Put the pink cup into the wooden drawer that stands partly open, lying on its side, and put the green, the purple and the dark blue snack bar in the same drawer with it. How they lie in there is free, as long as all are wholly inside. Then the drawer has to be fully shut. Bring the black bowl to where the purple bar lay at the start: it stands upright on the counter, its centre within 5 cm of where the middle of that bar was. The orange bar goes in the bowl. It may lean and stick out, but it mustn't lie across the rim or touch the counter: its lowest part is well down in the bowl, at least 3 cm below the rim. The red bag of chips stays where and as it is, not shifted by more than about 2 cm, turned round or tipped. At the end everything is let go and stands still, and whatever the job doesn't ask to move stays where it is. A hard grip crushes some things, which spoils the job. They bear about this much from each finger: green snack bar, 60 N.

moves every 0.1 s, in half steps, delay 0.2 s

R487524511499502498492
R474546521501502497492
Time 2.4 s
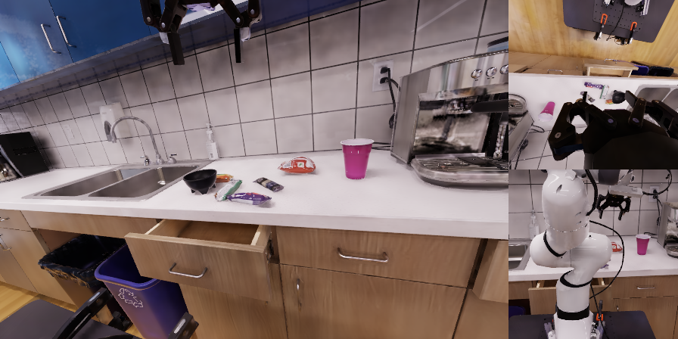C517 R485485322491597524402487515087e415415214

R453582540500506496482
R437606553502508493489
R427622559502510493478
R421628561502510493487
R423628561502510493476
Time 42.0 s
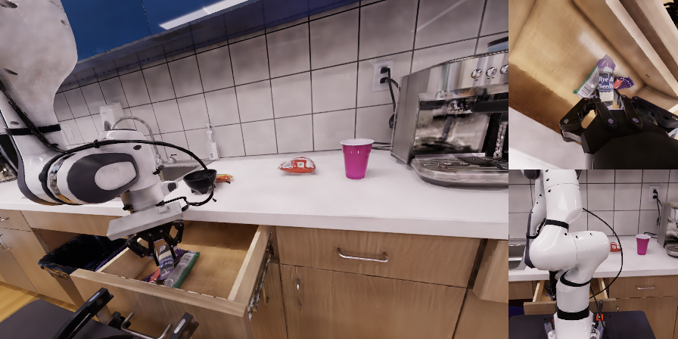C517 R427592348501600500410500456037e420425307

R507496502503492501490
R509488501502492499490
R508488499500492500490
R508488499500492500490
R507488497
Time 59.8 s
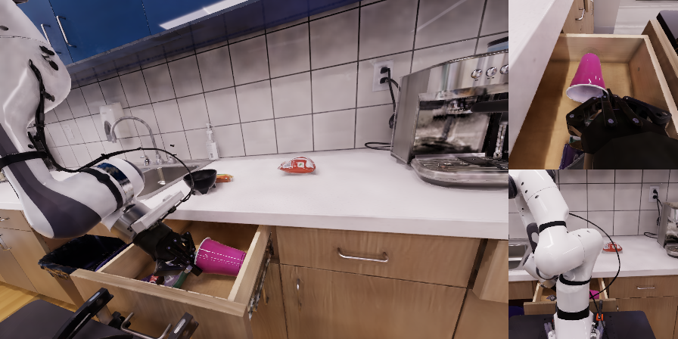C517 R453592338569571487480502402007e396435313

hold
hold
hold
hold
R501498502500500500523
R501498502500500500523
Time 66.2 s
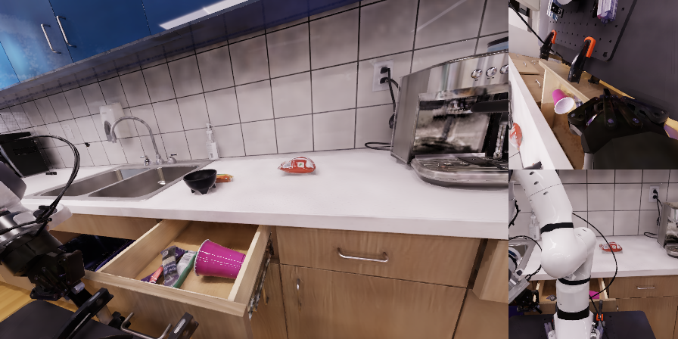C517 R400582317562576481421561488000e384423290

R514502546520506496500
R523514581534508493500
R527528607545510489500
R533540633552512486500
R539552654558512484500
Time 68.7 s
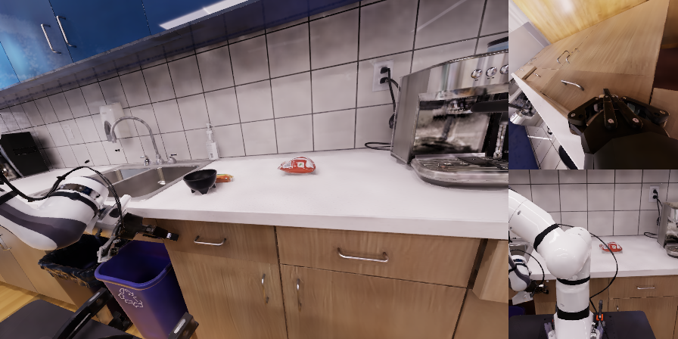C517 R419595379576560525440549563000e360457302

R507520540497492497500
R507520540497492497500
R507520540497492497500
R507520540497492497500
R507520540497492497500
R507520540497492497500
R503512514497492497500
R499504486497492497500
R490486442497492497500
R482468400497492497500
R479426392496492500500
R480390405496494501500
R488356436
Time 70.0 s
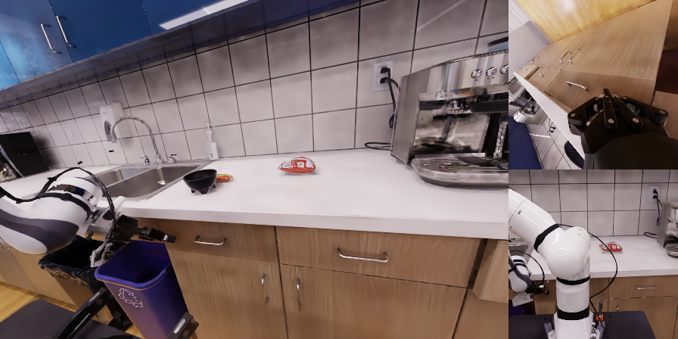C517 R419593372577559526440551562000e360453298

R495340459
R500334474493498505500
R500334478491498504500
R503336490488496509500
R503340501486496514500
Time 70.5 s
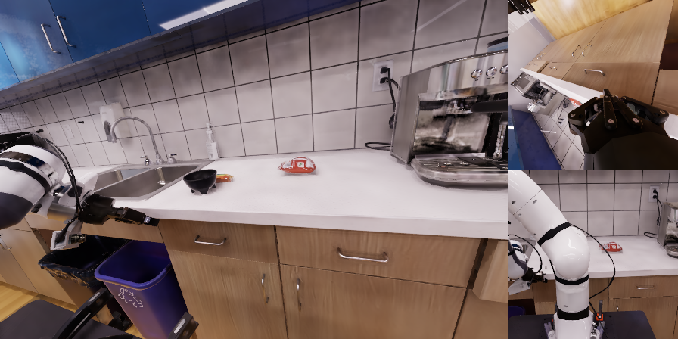C517 R417567365577557527441550563000e368432283

R513366538479500530514
R524390572472502543511
R539426609467506554520
R550452637466508561511
R550472661469506562520
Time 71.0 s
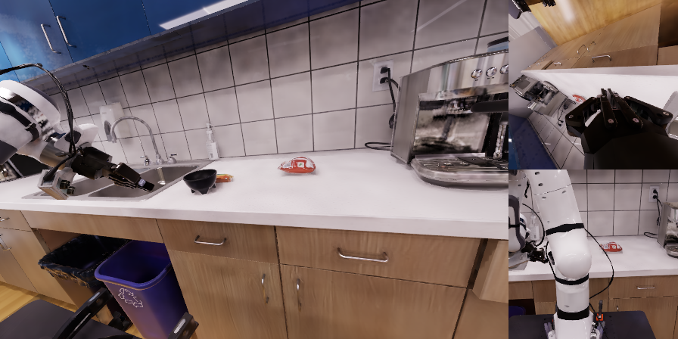C517 R419542370569570519436546561012e394413277

R549488674471504559511
R546502676473500551520
R542516671473500545511
R530526641475498534513
R520532617477496524505
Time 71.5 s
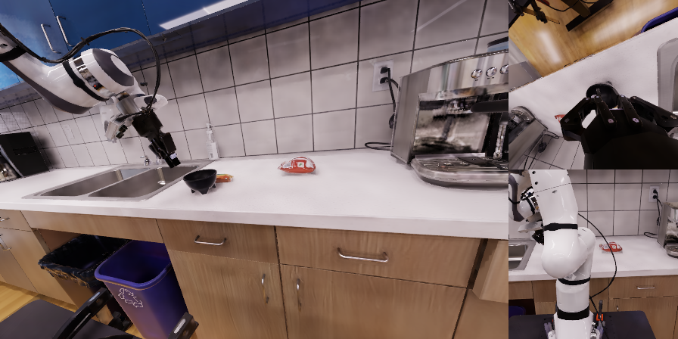C517 R431534396528596497425523562040e403416291

R508532581484494513500
R498530555489492504500
R494524535492492501500
R492520524494492500500
R497516519496492500500
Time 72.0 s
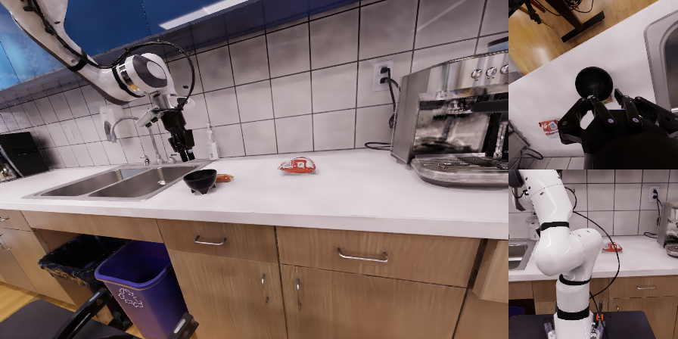C517 R434535408517598489424520561046e403426305

R500516517496494500500
R503516514
R503514512
R501508508
R500502504
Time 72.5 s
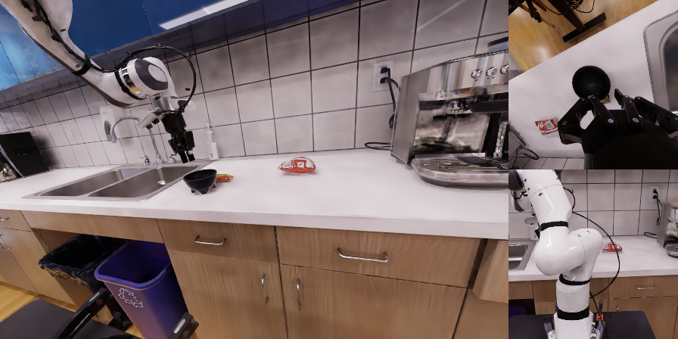C517 R433537410517598487422521559046e402428308

hold
R499494498
R499496496
R500496496
R500498494
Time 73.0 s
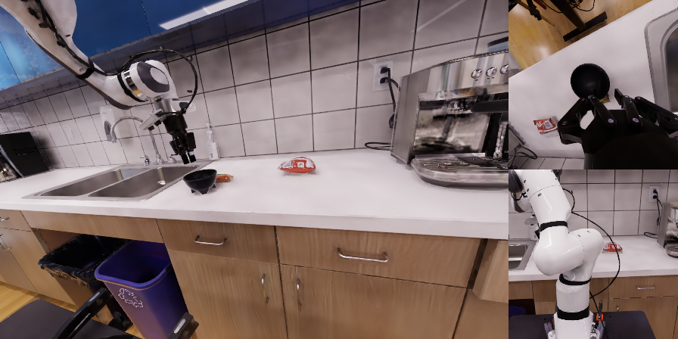C517 R433538411518598487422522558046e402430309

R500498494
R500498494
R500498494
R500498494
R500498494
R500498494
R499498496
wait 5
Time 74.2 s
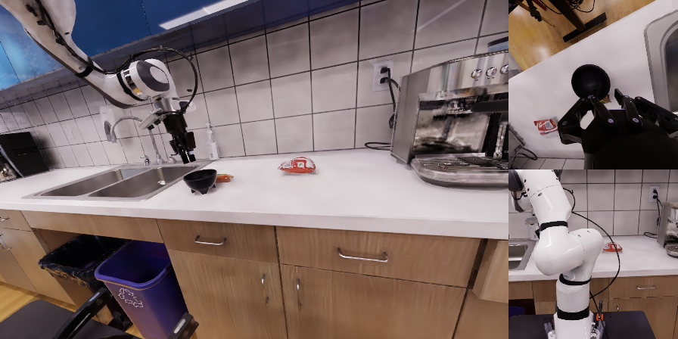C517 R433538410517598487422521558046e402430309

R491526506
R482552509
R487572510
R499588509
R510582509
R514570509
R513546512
R510526515
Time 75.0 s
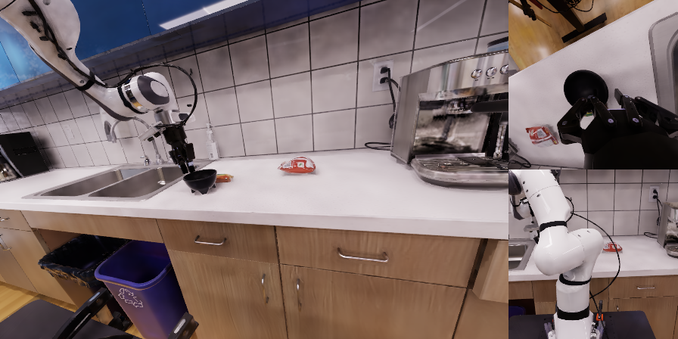C517 R431549409517597486421522558046e401432311

R507514517504500500460
R506510515504500500460
R506510515504500500460
R505510513503500501466
R504510511503500501476
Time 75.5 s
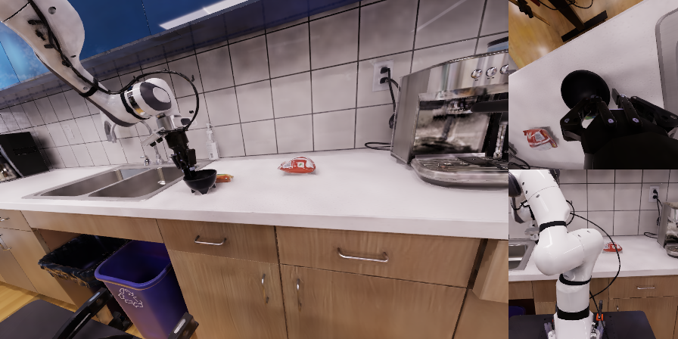C517 R432551409518598487422522558029e401433313

R503508507500500500485
R502506506500500500492
R502506506500500500492
R500506506500500500492
R500506506
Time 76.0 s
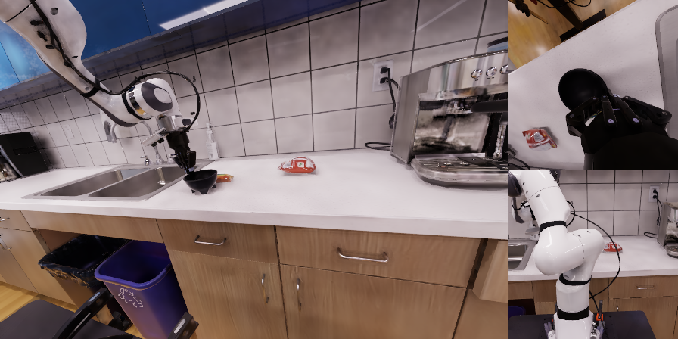C517 R432552410517598488422521559008e401434313

R500506504
R501506504
R501506502
R500506500
R500506500
R500506500
R500506500
R500506500
R500506500
R500506500
R500506500
R502482499
R506458498
R524432484500504500492
R545408467498508501492
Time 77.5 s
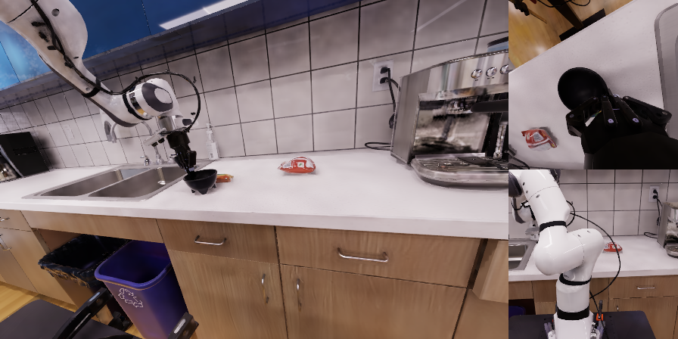C517 R432552411517598488422521559007e401434313

R580410436497516499492
R607422411496522500493
R625448386496526501493
R631470375496530501492
R627482375496528501493
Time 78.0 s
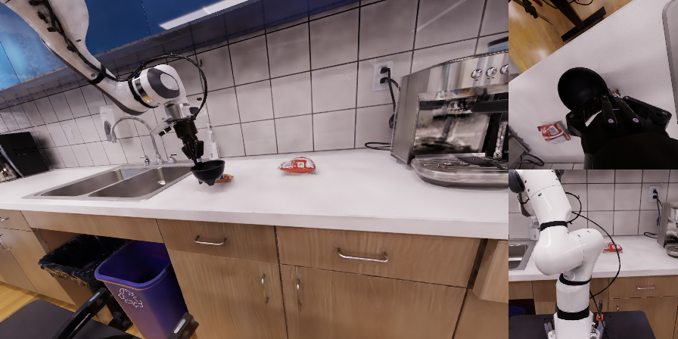C517 R445543407516598488427520565007e405429310

R621488381498528501493
R604490394500524500493
R591488404500520500492
R570490421502516499493
R553494434503512501493
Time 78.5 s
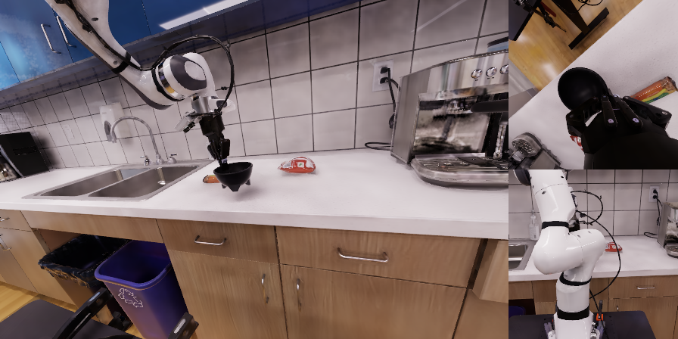C517 R471543389513598483441522577007e414424305

R528506452501506502492
R510518466
R498522477
R490524487
R492522490
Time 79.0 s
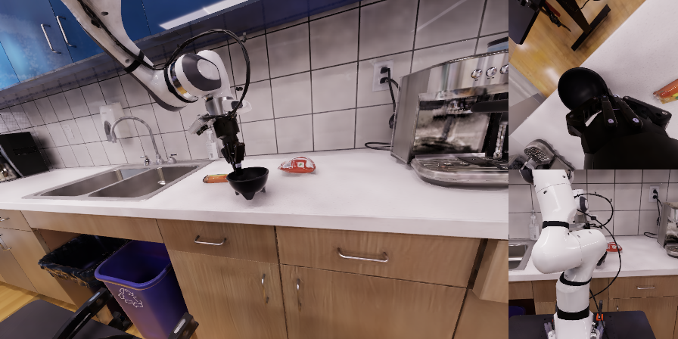C517 R481546380512598482446522582007e417423304

R494520491
R496516491
R497512493
R497504493
R497500493
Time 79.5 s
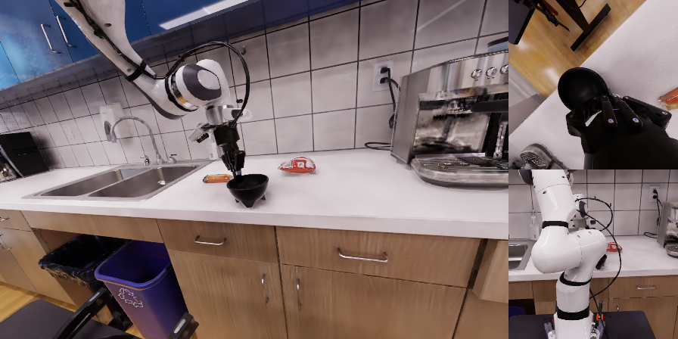C517 R480551380512598482446522581007e417424306

R497500493
R497500493
R497500493
R497500493
R497500493
R497500493
R497500493501500502522
R497500493501500502522
R497500493501500502522
R497498493500500500513
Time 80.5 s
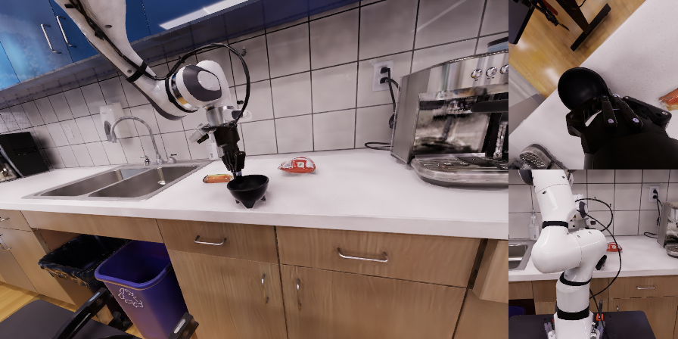C517 R481552379512598482446522581016e417425307

R495496493
R496494495
R495494498
R495492498
R495492498
R495494498
R497494497
R499496496
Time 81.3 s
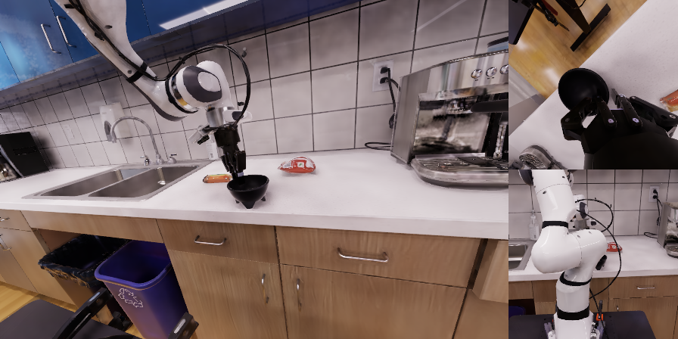C517 R480552379512598482446521582030e417424306

R496470501
R496442506
R481430533504516500504
R466428556507534502505
R446454592510558503517
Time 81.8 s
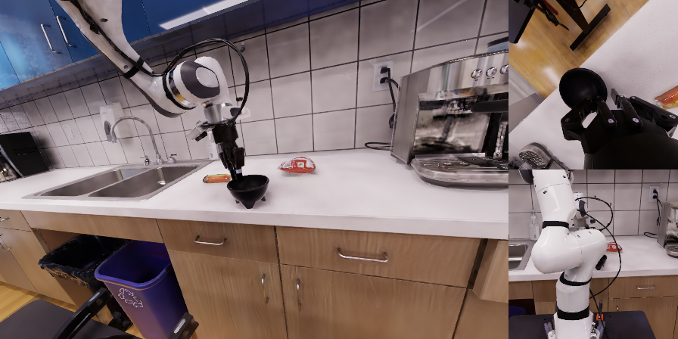C517 R479548380512598484445520581030e417423305

R430484622512574504513
R421514643514584503522
R421534654513588501512
R427546653511588500520
R430548650509584501512
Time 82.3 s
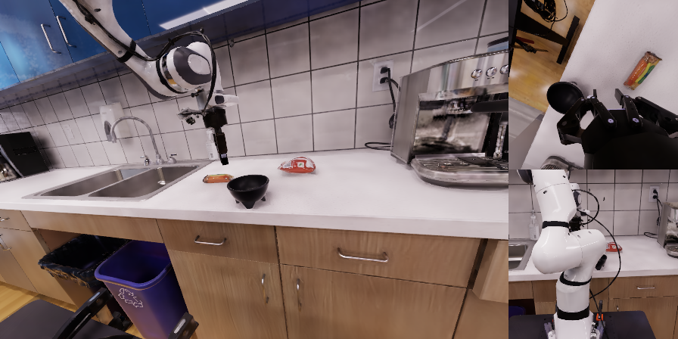C517 R465540400503600494484506599055e415425306

R446544625507568502514
R460538600504554500507
R478530565501536502505
R489522539498522501500
R495518521496512501500
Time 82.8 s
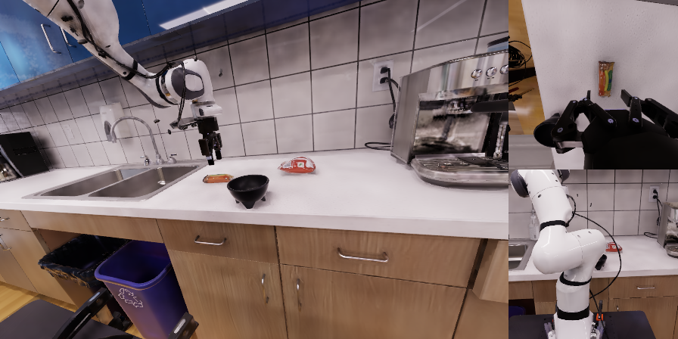C517 R455544419501600501521499598072e410434315

R499516513495508504500
R498514512495508504500
R500516511495506504500
R503514512496504501500
R502512510
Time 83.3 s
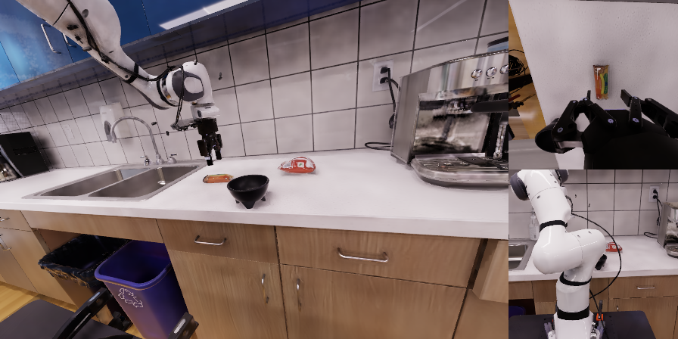C517 R454545422500600501527499596072e410437318

R500508506
R500502504
hold
R499494498
R499496496
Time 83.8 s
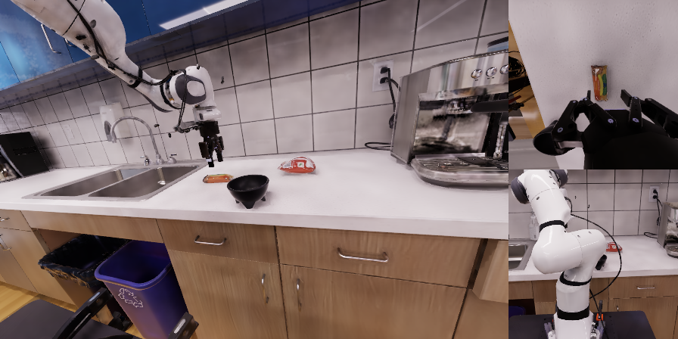C517 R454547423500600499528501596072e410440320

R499496496
R496496495
R496496495
R496498495
R496498495
R496498495
R496498495
R496498495
R498498494
R499500496
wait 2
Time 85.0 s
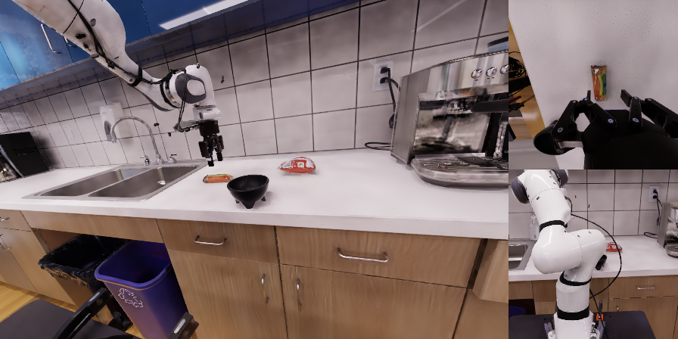C517 R454546423500600500529500596072e410440320

hold
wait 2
R506520493502494499500
R510540483502488499500
R512562482502486499500
R512576487502486499500
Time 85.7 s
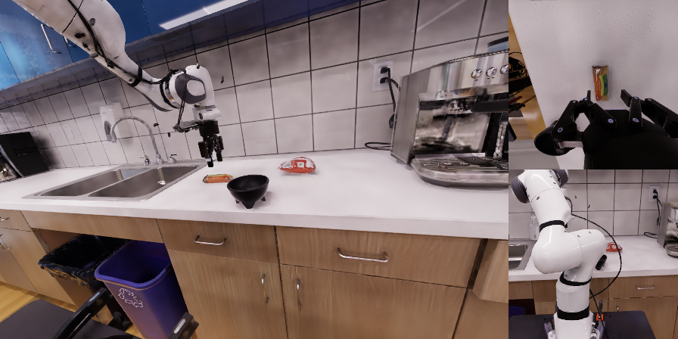C517 R454547422500600499528501596072e410440319

R511570496502490499500
R512564504502494499500
R513554510
R512548515
R513534516
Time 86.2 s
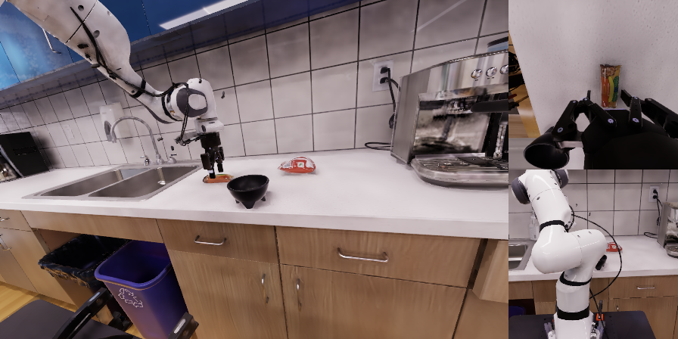C517 R454558418499600498523502597072e410441321

R513524516
R513516516504496499460
R513512516504496499460
R513512516504496499460
R513512516504498499460
